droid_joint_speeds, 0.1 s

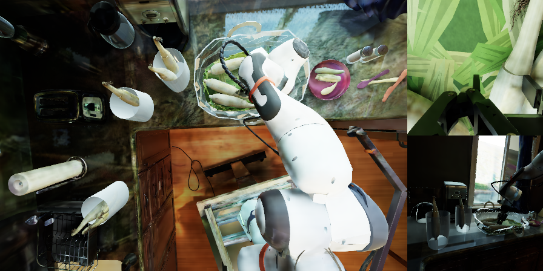R joints -15 39 -3 -98 32 126 -95, 626 -114 233, 1 41 -91, -83 51 22, 53. Camera 490 51 1066, -4 9 -100, -31 -95 -7

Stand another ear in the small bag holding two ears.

[-0.01, -0.37, -0.10, -0.27, -0.12, -0.19, 0.10, 0.46]
